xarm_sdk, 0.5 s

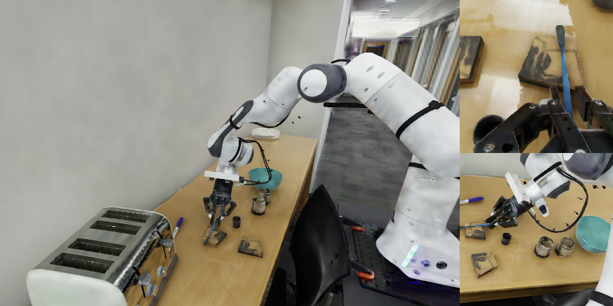R 597 43 27, -13 70 -70, 98 18 -1, 24. Camera 240 706 607, 39 -85 -37, -90 -43 2
arm.set_servo_cartesian([597.4, 42.8, 27.1, -179.3, -45.6, 99.8])
arm.set_gripper_position(235)

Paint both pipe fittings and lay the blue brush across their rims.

arm.set_servo_cartesian([599.7, 39.6, 26.0, -180.0, -44.7, 100.3])
arm.set_gripper_position(4)
